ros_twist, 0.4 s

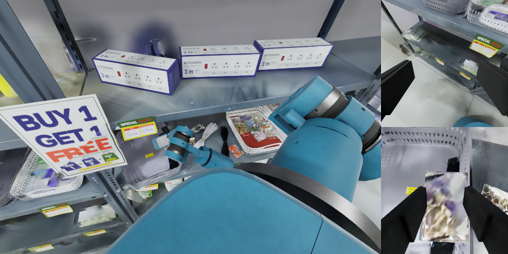R 490 -377 115, 60 -19 -78, -31 -95 -1, 41. L 487 300 117, 78 0 -62, 0 -100 0, 72. Base. Head -49 46. Camera 40 -44 772, 46 -52 -72, -75 -66 0

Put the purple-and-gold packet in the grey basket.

right_twist: {linear: {x: 0.014, y: 0.044, z: -0.034}, angular: {x: 0.04, y: 0.07, z: -0.04}}
right_gripper: {position: 0.022}
left_twist: {linear: {x: 0.000, y: 0.000, z: 0.000}, angular: {x: 0.00, y: 0.00, z: 0.00}}
left_gripper: {position: 0.072}
cmd_vel: {linear: {x: 0.000, y: 0.000}, angular: {z: 0.000}}
head: {pan: 0.00, tilt: 0.00}
